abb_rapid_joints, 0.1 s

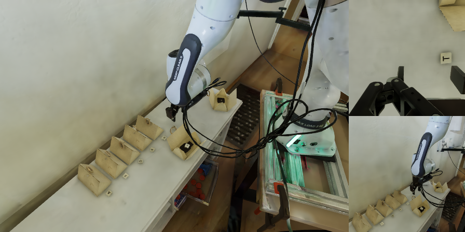R joints 14 36 -13 -136 30 168 1, 464 -41 53, -1 -3 -100, 45 89 -3, 68. Camera 298 571 764, 19 -64 -75, -96 -29 0
MoveAbsJ [14.0,36.1,-13.2,-135.7,30.5,168.3,0.7], vmax, fine, tool0;
g_MoveTo 68.4;

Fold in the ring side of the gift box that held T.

MoveAbsJ [18.9,30.9,-20.7,-141.5,31.3,163.9,11.4], vmax, fine, tool0;
g_MoveTo 87.8;
